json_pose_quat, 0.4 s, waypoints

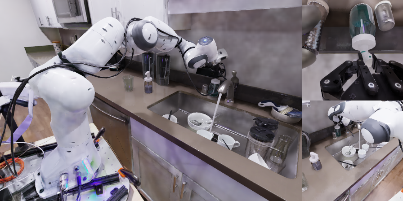R 921 24 151, 69 11 -71, -15 99 0, 23. Camera -22 -492 468, 53 71 -46, 80 -60 -1
{"arm": {"position": [0.921, 0.024, 0.151], "rotation": [0.377, -0.069, 0.923, 0.029], "gripper": 0.023}}

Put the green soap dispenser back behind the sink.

{"arm": {"position": [0.920, 0.018, 0.142], "rotation": [0.370, -0.069, 0.926, 0.025], "gripper": 0.000}}
